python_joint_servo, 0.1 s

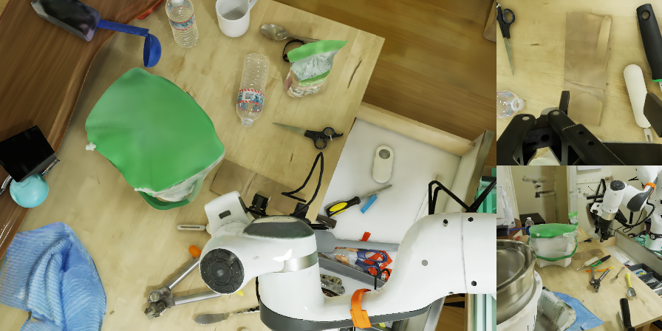R joints 14 22 -9 -91 -20 104 27, 633 -31 157, -11 -39 -91, 26 88 -41, 72. Camera 614 158 1310, 4 -25 -97, -99 -11 -1
arm.servo_j([0.237, 0.384, -0.162, -1.590, -0.356, 1.807, 0.471])
arm.gripper.move(0.072)

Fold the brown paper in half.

arm.servo_j([0.237, 0.398, -0.165, -1.573, -0.355, 1.780, 0.478])
arm.gripper.move(0.088)
